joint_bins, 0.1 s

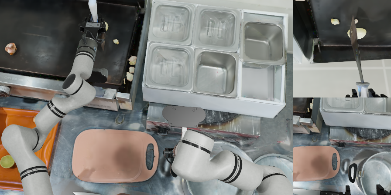R joints 129 50 -133 -69 -56 -116 250, 256 -73 418, 25 3 -97, 12 -99 0, 54. L joints -67 -70 106 72 153 61 -51, 680 271 414, 95 11 -28, -11 99 0, 26. Camera 2 -21 1329, 41 7 -91, 17 -99 0

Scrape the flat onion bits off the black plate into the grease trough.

128 128 128 128 128 128 128 221 130 128 128 127 129 127 128 0
